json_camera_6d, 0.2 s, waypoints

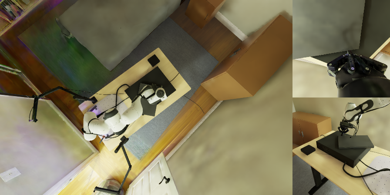R 158 -77 1436, 11 -13 99, 24 -96 -15, 0. Camera 1452, 0 -10 -99
{"arm": {"position": [0.158, -0.077, 1.436], "rotation": [-0.963, -0.258, 0.076, 0.245, -0.958, -0.152], "gripper": 0.000}}

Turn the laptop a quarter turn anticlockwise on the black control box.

{"arm": {"position": [0.159, -0.077, 1.436], "rotation": [-0.962, -0.262, 0.075, 0.248, -0.957, -0.153], "gripper": 0.000}}
